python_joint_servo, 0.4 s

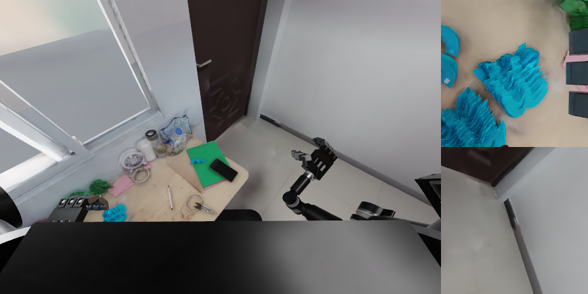R joints 106 -69 -126 -35 95 -93 -14, 534 -470 96, 64 19 -75, -21 98 6, 114, tips -112 -40 144, -162 -174 130, -136 -195 131, -109 -214 123. L joints -52 -29 -2 109 101 -126 52, 167 508 124, -3 -11 -99, 77 63 -9, 71, tips -112 57 136, -128 136 135, -103 156 135, -79 175 128. Torso joints 13. Base. Camera 43 -1 819, 59 1 -81, 0 -100 -1
right.servo_j([1.844, -1.204, -2.191, -0.605, 1.653, -1.619, -0.250])
right.gripper.move(0.114)
right.move_thumb(-0.112, -0.040, 0.144)
right.move_index(-0.162, -0.174, 0.130)
right.move_middle(-0.136, -0.195, 0.131)
right.move_ring(-0.109, -0.214, 0.123)
left.servo_j([-0.906, -0.500, -0.029, 1.907, 1.761, -2.207, 0.916])
left.gripper.move(0.071)
left.move_thumb(-0.112, 0.057, 0.136)
left.move_index(-0.128, 0.136, 0.135)
left.move_middle(-0.103, 0.156, 0.135)
left.move_ring(-0.079, 0.175, 0.128)
torso.move(0.013)
base.move(0.000, 0.000, 0.000)

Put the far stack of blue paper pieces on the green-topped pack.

left.servo_j([-0.958, -0.569, -0.085, 1.954, 1.580, -2.144, 0.986])
left.gripper.move(0.070)
left.move_thumb(-0.112, 0.058, 0.136)
left.move_index(-0.128, 0.137, 0.135)
left.move_ring(-0.079, 0.176, 0.128)
